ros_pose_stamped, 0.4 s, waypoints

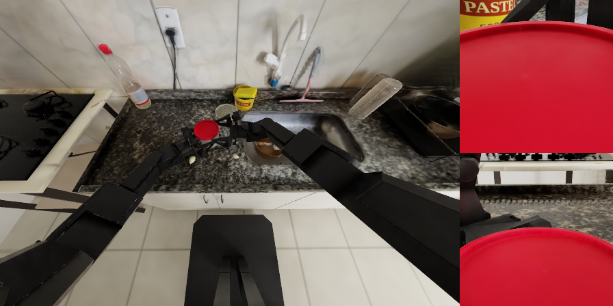R 580 83 85, 2 100 1, 100 -2 -1, 99. L 579 125 47, 63 -77 -10, -77 -64 -1, 87. Base. Camera 219 24 520, 50 0 -87, -1 -100 0
right_pose: {position: {x: 0.5800, y: 0.0831, z: 0.0851}, orientation: {x: -0.505, y: -0.489, z: -0.507, w: 0.499}}
right_gripper: {position: 0.0985}
left_pose: {position: {x: 0.5785, y: 0.1254, z: 0.0471}, orientation: {x: 0.670, y: -0.318, z: 0.608, w: 0.284}}
left_gripper: {position: 0.0869}
base: {forward: 0.0000, left: 0.0000, turn_left: 0.000}

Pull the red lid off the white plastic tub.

right_pose: {position: {x: 0.5829, y: 0.0900, z: 0.0841}, orientation: {x: -0.508, y: -0.489, z: -0.508, w: 0.495}}
right_gripper: {position: 0.0992}
left_pose: {position: {x: 0.5786, y: 0.1254, z: 0.0471}, orientation: {x: 0.670, y: -0.318, z: 0.608, w: 0.284}}
left_gripper: {position: 0.0466}
